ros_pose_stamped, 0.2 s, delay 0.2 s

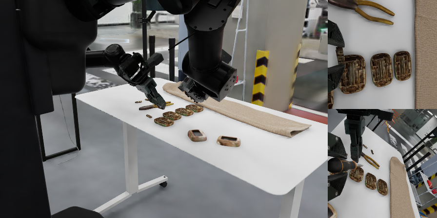R 336 -220 176, 50 77 -40, 49 -63 -60, 26. L 406 6 48, 57 -3 -82, -7 -100 -1, 33. Camera -428 -941 500, 63 70 -35, 74 -67 0
right_pose: {position: {x: 0.3357, y: -0.2198, z: 0.1760}, orientation: {x: -0.828, y: -0.118, z: -0.360, w: 0.414}}
right_gripper: {position: 0.0258}
left_pose: {position: {x: 0.4057, y: 0.0060, z: 0.0478}, orientation: {x: 0.954, y: -0.035, z: 0.298, w: 0.006}}
left_gripper: {position: 0.0329}

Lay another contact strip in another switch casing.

right_pose: {position: {x: 0.3356, y: -0.2197, z: 0.1761}, orientation: {x: -0.828, y: -0.117, z: -0.360, w: 0.414}}
right_gripper: {position: 0.0000}
left_pose: {position: {x: 0.4120, y: -0.0139, z: 0.0498}, orientation: {x: 0.952, y: -0.049, z: 0.301, w: 0.017}}
left_gripper: {position: 0.0220}
